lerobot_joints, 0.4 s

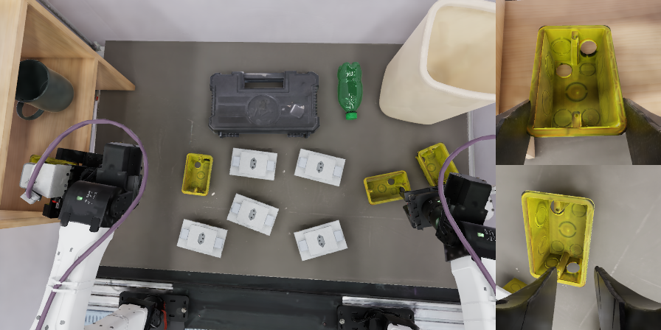R joints -10 87 65 -47 9 63, 324 -354 105, 29 -21 -93, -93 -29 -23, 34. L joints -8 96 88 -72 -78 -84, 340 422 266, 16 96 -21, 99 -15 6, 75. Camera 314 -1 861, 11 6 -99, 4 -100 -6
{"right_j1.pos": -10.5, "right_j2.pos": 87.4, "right_j3.pos": 64.7, "right_j4.pos": -47.2, "right_j5.pos": 9.2, "right_j6.pos": 63.1, "right_grip.pos": 39, "left_j1.pos": -7.8, "left_j2.pos": 96.0, "left_j3.pos": 88.4, "left_j4.pos": -72.1, "left_j5.pos": -77.9, "left_j6.pos": -83.8, "left_grip.pos": 85}

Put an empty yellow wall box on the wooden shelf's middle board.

{"right_j1.pos": -11.3, "right_j2.pos": 89.3, "right_j3.pos": 63.0, "right_j4.pos": -45.7, "right_j5.pos": 8.8, "right_j6.pos": 66.0, "right_grip.pos": 39, "left_j1.pos": -5.6, "left_j2.pos": 96.0, "left_j3.pos": 84.8, "left_j4.pos": -69.7, "left_j5.pos": -81.1, "left_j6.pos": -81.7, "left_grip.pos": 39}
